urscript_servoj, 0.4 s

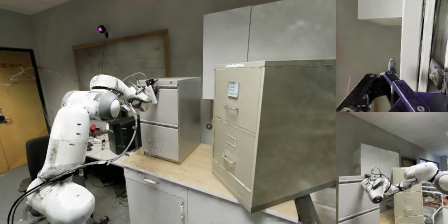R joints 5 20 15 -85 -148 131 54, 828 188 657, 90 -14 41, 41 0 -91, 56. Camera -180 -548 744, 81 53 -24, 54 -84 -4
servoj([0.0948, 0.3507, 0.2695, -1.4871, -2.5883, 2.2916, 0.9370])
rq_move(93)

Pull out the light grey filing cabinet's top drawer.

servoj([0.0913, 0.2903, 0.2704, -1.5156, -2.5537, 2.3130, 0.9139])
rq_move(94)
